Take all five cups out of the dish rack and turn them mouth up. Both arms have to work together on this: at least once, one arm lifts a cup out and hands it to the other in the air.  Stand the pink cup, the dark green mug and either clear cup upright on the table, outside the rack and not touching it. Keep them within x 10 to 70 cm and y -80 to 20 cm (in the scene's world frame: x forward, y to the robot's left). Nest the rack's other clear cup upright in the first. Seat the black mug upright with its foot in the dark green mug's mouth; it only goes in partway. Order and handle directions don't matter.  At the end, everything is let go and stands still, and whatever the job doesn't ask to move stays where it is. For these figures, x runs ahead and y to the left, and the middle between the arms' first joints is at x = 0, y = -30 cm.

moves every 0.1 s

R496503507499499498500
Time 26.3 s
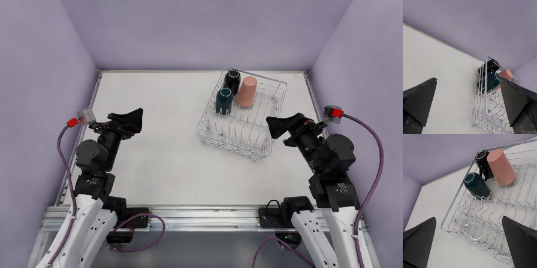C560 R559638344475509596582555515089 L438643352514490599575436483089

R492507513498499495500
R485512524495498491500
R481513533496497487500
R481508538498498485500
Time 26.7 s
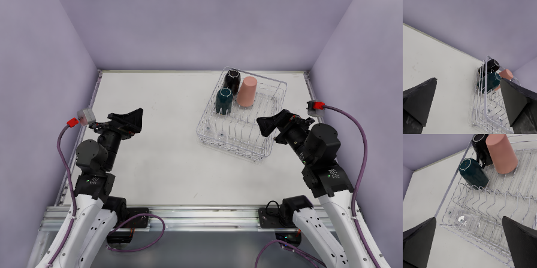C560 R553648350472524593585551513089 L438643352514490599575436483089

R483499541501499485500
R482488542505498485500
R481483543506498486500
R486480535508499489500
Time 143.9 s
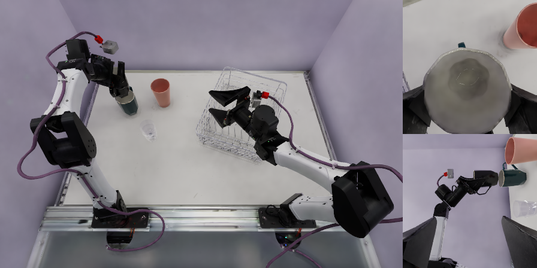C560 R506643366440502580501600498087 L410663405526569568594497467080

L503499500
L503499500
L503499500
L502499500
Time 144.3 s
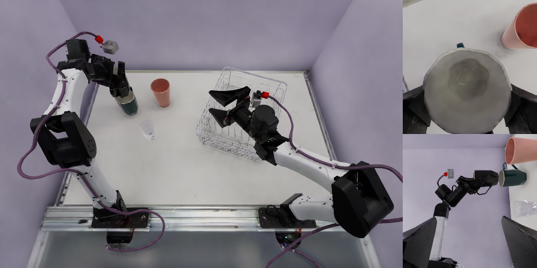C560 R506643366440502580501600498087 L411663405527568568594496466080

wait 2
L500506500
L500512500
L500519500
L500521500
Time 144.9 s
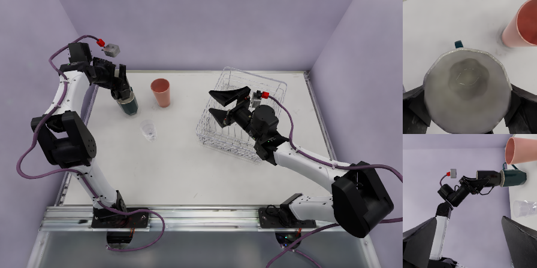C560 R506643366440502580501600498087 L411667404528569566594495466080

L499516501
L499510503503500501490
L499506504503500501490
L499505504503500501490
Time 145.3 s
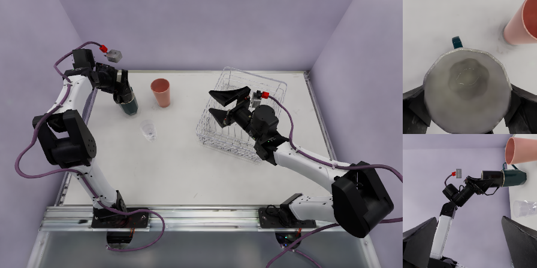C560 R506643366440502580501600498088 L411672404528570566594495466080

L499504504503500501490
L499506503
L499507502
L499504502
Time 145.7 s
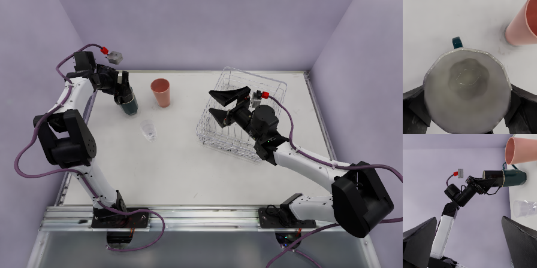C560 R506643366440502580501600498088 L411674404528569567594495466080

L499501502
hold
hold
hold
L499500501501500501514
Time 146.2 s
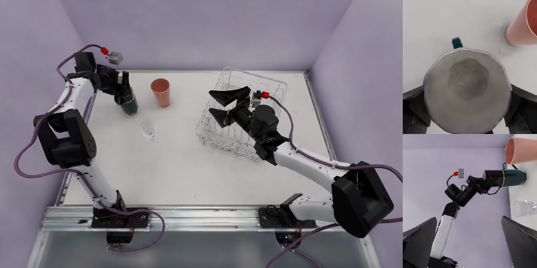C560 R506643366440502580501600498088 L411674405528569567594496466080

L499500500501500501510
L497494494500500501509
L495491485
L492484471497499500500
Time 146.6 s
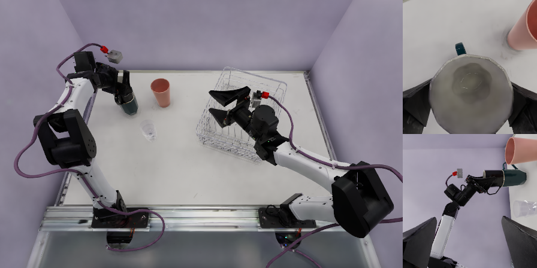C560 R506643366440502580501600498088 L411673406528566570594498465087

L488474459496499500500
L485465450496499500500
L485462448496499500500
L489472453494500499500
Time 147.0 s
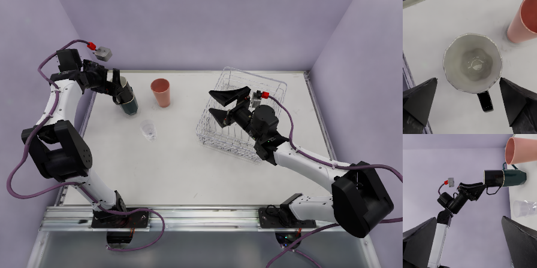C560 R506643366440502580501600498088 L406661398526563573594501466088

L495485458492500498500
L500499468490501497500
L503504476491501498500
L503503481493500498500
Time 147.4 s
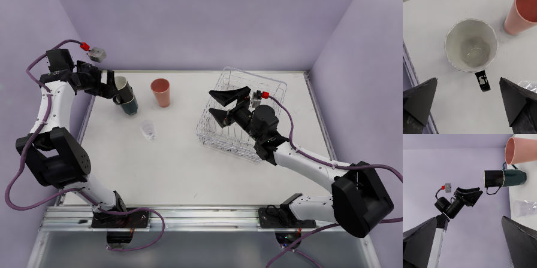C560 R506643366440502580501600498088 L404658392527565571594500465088

L503501484494500498500
L502501485494499498500
L502501485494499498500
L502500487495499499500
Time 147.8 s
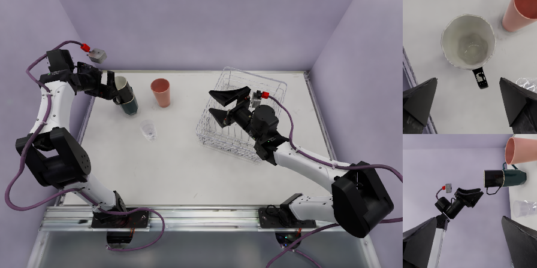C560 R506643366440502580501600498088 L405659390527567569594498465088

L501498490496499499500
L501498493
L500499497
hold
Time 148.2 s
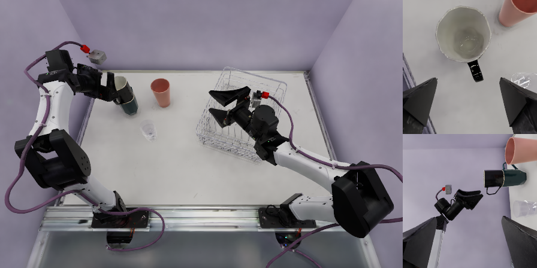C560 R506643366440502580501600498088 L405659388528569567594496465088

L498499502
L498498503
L498499502
L499501502
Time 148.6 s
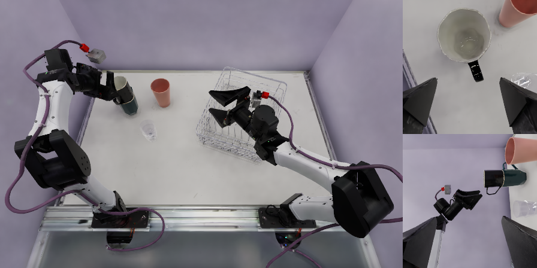C560 R506643366440502580501600498088 L405658388528568568594496465088

L499503501
L499503501
L499502501
L499502501
L499502501
L499503501
L499502501
L499502501
L499502501
L499502501
L500502501
L500502501
L500502501
L500502500
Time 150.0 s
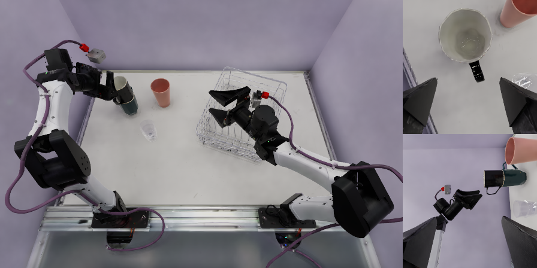C560 R506643366440502580501600498088 L405658388527568568594497466088

done
